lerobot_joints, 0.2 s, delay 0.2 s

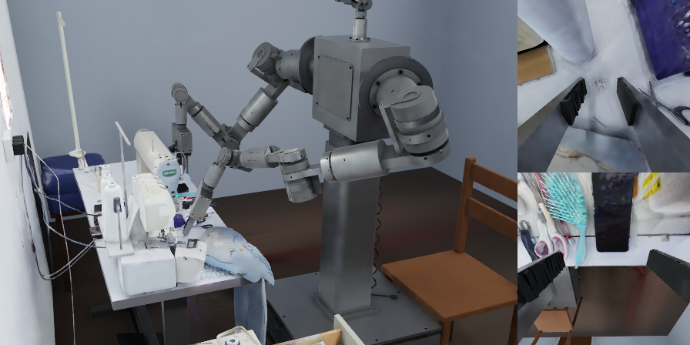R joints 121 -59 -71 -102 10 139 -9, 421 -539 112, 2 -1 -100, 1 -100 1, 96. L joints 27 116 19 -25 -57 59 -66, 508 -119 31, 43 -14 -89, -32 -95 -1, 36. Camera 906 1673 904, -33 -88 -34, -94 35 0
{"right_j1.pos": 121.2, "right_j2.pos": -59.3, "right_j3.pos": -70.8, "right_j4.pos": -101.9, "right_j5.pos": 10.0, "right_j6.pos": 139.0, "right_j7.pos": -8.9, "right_grip.pos": 100, "left_j1.pos": 27.1, "left_j2.pos": 115.5, "left_j3.pos": 19.0, "left_j4.pos": -25.2, "left_j5.pos": -56.8, "left_j6.pos": 59.1, "left_j7.pos": -66.2, "left_grip.pos": 38}

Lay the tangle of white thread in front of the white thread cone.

{"right_j1.pos": 121.2, "right_j2.pos": -59.3, "right_j3.pos": -70.8, "right_j4.pos": -101.9, "right_j5.pos": 10.0, "right_j6.pos": 139.0, "right_j7.pos": -8.9, "right_grip.pos": 100, "left_j1.pos": 20.0, "left_j2.pos": 109.6, "left_j3.pos": 15.4, "left_j4.pos": -45.4, "left_j5.pos": -54.8, "left_j6.pos": 69.6, "left_j7.pos": -75.0, "left_grip.pos": 38}
